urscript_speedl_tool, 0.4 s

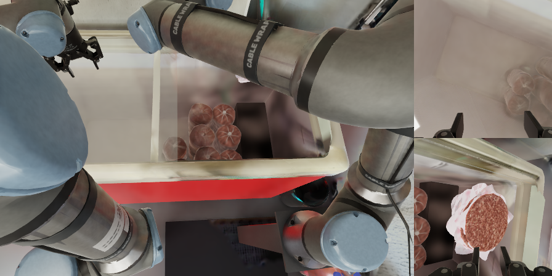R 129 605 551, 64 76 11, 75 -65 14, 26. L -324 635 451, -1 100 -1, 90 1 44, 70. Camera 722, 7 93 36, 100 -7 0

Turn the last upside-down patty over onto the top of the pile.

speedl(in_tool([-0.001, 0.039, -0.065, 0.67, 0.00, -0.01]), a=5) # right
rq_move(179) # right
speedl(in_tool([0.000, 0.000, 0.000, 0.00, 0.00, 0.00]), a=5) # left
rq_move(50) # left
